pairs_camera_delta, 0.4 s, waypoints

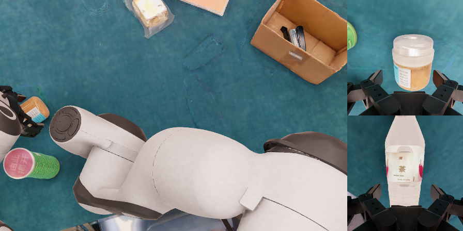R -134 103 1015, 20 27 94, 48 -86 15, 85. L -379 -8 1030, 20 5 98, -58 -80 15, 85. Camera 1077, 0 -17 -98

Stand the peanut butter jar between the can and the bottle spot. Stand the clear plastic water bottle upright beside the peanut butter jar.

R: position x=-8 y=+5 z=+34 rotation rx=-0.1 ry=-0.6 rz=+0.3 grip=+1 | L: position x=+0 y=-6 z=+30 rotation rx=+0.9 ry=-0.2 rz=-1.0 grip=+1
